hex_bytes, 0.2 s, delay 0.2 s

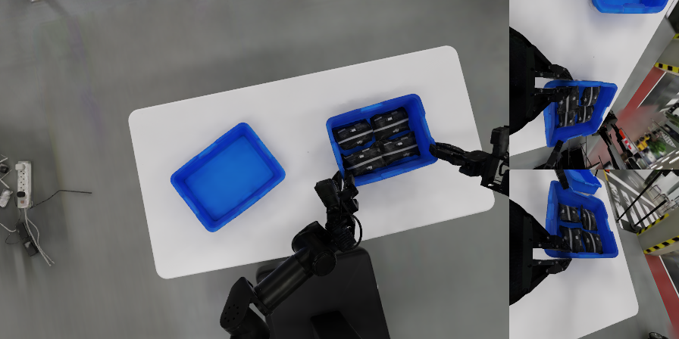R 579 1129 152, -46 77 45, 89 37 27, 18. L 281 1128 65, 22 71 67, 83 -49 25, 18. Camera 1233, 0 100 7, 100 0 0

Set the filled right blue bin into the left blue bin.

89572F8F888E792718FFF7E773578F89189372EFFF
